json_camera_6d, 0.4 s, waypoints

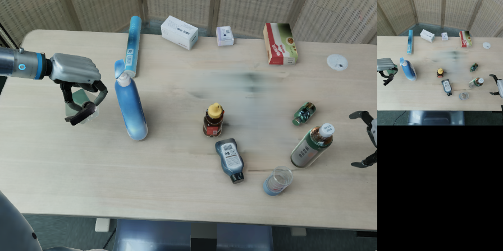R 403 37 717, -60 8 80, 1 -99 10, 102, tips -50 64 131, -57 155 130, -60 81 85, -71 68 75, -75 71 47. L -250 -48 734, 9 83 55, 81 -38 44, 28, tips -11 93 117, 4 120 138, 8 93 80, 28 73 79, 50 83 86. Camera 848, 0 -46 -89
{"right": {"position": [0.403, 0.037, 0.717], "rotation": [-0.799, -0.069, -0.597, 0.008, -0.995, 0.104], "gripper": 0.102, "thumb": [-0.050, 0.064, 0.131], "index": [-0.057, 0.155, 0.130], "middle": [-0.060, 0.081, 0.085], "ring": [-0.071, 0.068, 0.075], "little": [-0.075, 0.071, 0.047]}, "left": {"position": [-0.250, -0.048, 0.734], "rotation": [-0.573, -0.412, 0.709, 0.815, -0.381, 0.437], "gripper": 0.028, "thumb": [-0.011, 0.093, 0.117], "index": [0.004, 0.120, 0.138], "middle": [0.008, 0.093, 0.080], "ring": [0.028, 0.073, 0.079], "little": [0.050, 0.083, 0.086]}}

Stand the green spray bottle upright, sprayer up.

{"right": {"position": [0.403, 0.037, 0.717], "rotation": [-0.799, -0.069, -0.597, 0.008, -0.995, 0.104], "gripper": 0.102, "thumb": [-0.050, 0.064, 0.131], "index": [-0.057, 0.155, 0.130], "middle": [-0.060, 0.081, 0.085], "ring": [-0.071, 0.068, 0.075], "little": [-0.075, 0.071, 0.047]}, "left": {"position": [-0.245, -0.076, 0.731], "rotation": [-0.646, -0.181, 0.742, 0.702, -0.524, 0.483], "gripper": 0.000, "thumb": [-0.011, 0.093, 0.117], "index": [0.004, 0.120, 0.138], "middle": [0.008, 0.093, 0.080], "ring": [0.028, 0.073, 0.079], "little": [0.050, 0.083, 0.086]}}
